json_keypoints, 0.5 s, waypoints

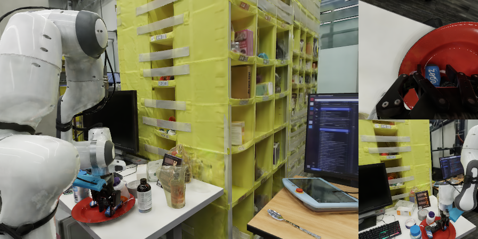R 361 202 28, 0 0 -100, -8 100 0, 56. Camera -182 -480 496, 85 51 -13, 51 -86 -4
{"arm": {"points": [361.1, 202.4, 147.8, 364.0, 164.1, 27.8, 358.1, 240.4, 27.8]}}

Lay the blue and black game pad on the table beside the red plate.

{"arm": {"points": [361.0, 202.2, 147.7, 362.5, 184.1, 27.8, 359.6, 220.2, 27.7]}}
